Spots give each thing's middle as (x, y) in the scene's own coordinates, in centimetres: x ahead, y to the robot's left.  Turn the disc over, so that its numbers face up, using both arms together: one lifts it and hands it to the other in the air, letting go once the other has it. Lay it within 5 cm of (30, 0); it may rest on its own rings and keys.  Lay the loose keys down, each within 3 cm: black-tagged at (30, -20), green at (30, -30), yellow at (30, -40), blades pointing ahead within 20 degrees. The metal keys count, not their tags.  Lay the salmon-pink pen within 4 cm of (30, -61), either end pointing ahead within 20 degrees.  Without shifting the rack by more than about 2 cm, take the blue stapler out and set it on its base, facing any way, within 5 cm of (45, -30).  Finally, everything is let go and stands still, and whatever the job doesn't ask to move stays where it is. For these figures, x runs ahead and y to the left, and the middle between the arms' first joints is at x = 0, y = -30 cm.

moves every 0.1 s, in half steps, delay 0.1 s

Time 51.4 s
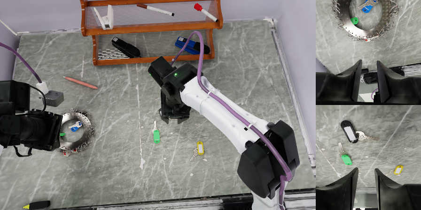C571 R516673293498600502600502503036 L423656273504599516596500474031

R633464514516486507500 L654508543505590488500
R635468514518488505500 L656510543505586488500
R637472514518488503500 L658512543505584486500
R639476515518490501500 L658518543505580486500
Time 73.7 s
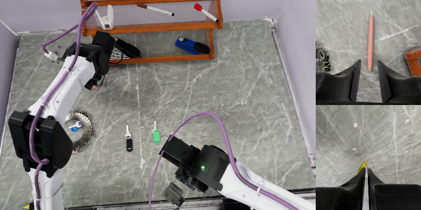C571 R530668259500600500418500557007 L430673332433571522533502595036

hold
R498500506500510500494
R498500508500520500494
R495500516500544500494
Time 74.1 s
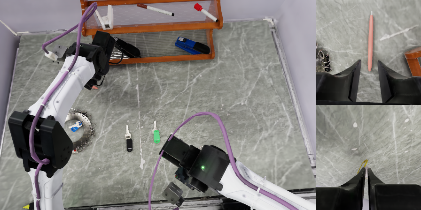C571 R529668259500600500419500559007 L430673332433571522533502595036

R499502522498564498494
R499504530498592498494
R500504532498610498494
R502504532498624498494
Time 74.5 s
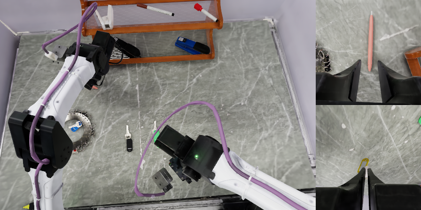C571 R527668263499600501440499580007 L430673332433571522533502595036

R503504530496632498494
R503504530496634498494
R501506528496636498494
R501508524496636498494
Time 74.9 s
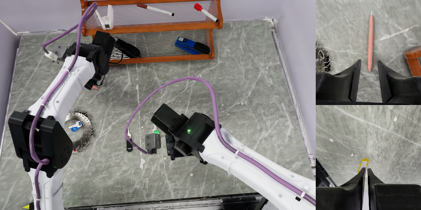C571 R526667270499600501497499600007 L430673332433571522533502595036

R499510524496636498494
R497510526496638498494
R497512528496638498494
R495512530496636498494
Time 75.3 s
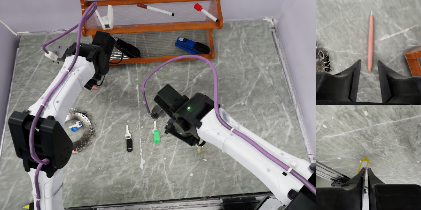C571 R526668276499600501558500581007 L430673332433571522533502595036

R495514530496636498494
R492520534496622498494
R490526538496610498494
R488538541496582498494
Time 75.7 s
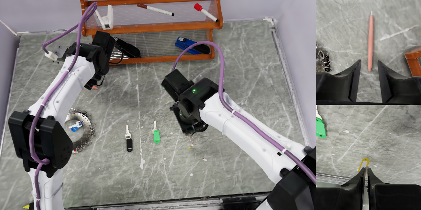C571 R525670282499600501595500532007 L430673332433571522533502595036

R488548547498562498494
R485556553500538498494
R485560557502522500494
R487558555504510500494
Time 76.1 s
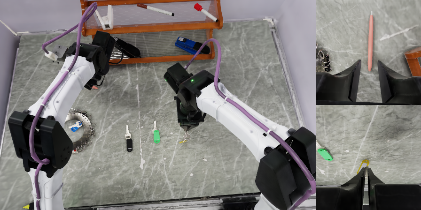C571 R524676288501600498600499503007 L430673332433571522533502595036

R492556548504504500494
R494548536
R497540528
R499530520
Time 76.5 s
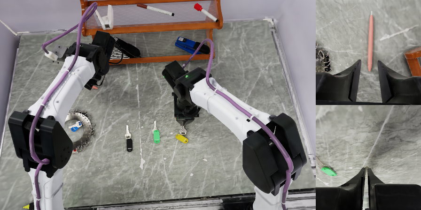C571 R522684293501600497600499500007 L430673332433571522533502595036

R501522518
R501516514
R504514510
R506514508
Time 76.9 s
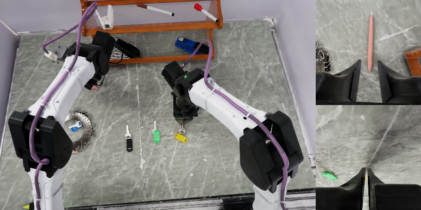C571 R521686294500600498600500499007 L430673332433571522533502595036

R506512508
R506512508
R506512506
R504508504502500498514
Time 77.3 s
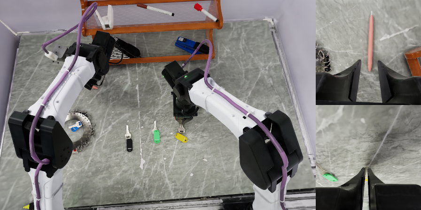C571 R521686295500600499600500499007 L430673332433571522533502595036

R502504502502498500514
R502502500500498500513
R504500496
R504500494
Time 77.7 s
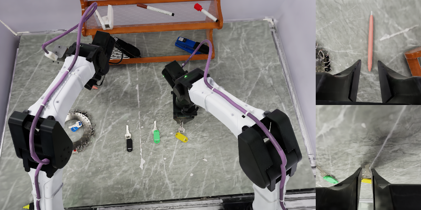C571 R521687296499600500600501499019 L430673332433571522533502595036

R504500494
R504500496
R504500494
R504500494
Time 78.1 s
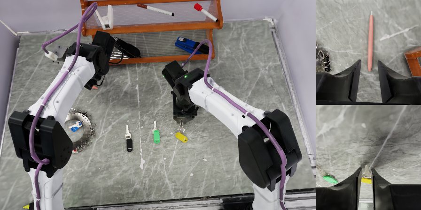C571 R521687296499600500600501500020 L430673332433571522533502595036

R504500494
R504500494
R502500496
hold
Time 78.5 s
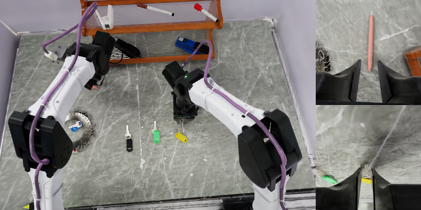C571 R522687296500600499600500500020 L430673332433571522533502595036

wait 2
R500494498
R500488500
R502474502502500502500
R502462506
R509440524511498517511
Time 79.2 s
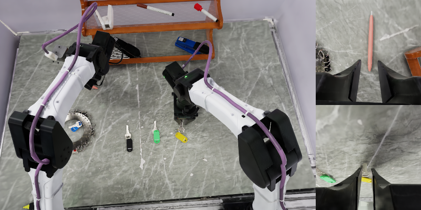C571 R523687295501600497600499500020 L430673332433571522533502595036

R514420543519496529511
R525400571534490550522
R534396590543486564515
R539410602555476573519
